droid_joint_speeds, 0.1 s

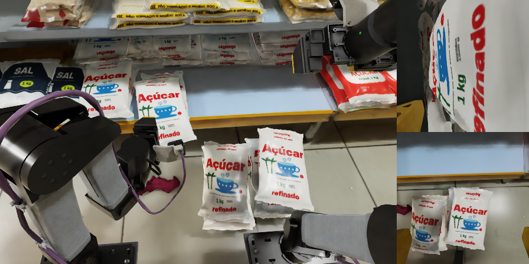R joints -12 77 97 -83 -6 -10, 271 -272 309, 46 1 -89, -1 -100 -1, 93. L joints -34 109 10 80 -21 77, 319 88 47, 93 -19 -30, -32 -4 -95, 67. Camera -49 -7 603, 54 -4 -84, -7 -100 1

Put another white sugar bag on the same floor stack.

[0.00, 0.00, 0.00, 0.00, 0.00, 0.00, 0.00, 0.02, 0.01, 0.00, 0.03, 0.03, 0.02, 0.27]
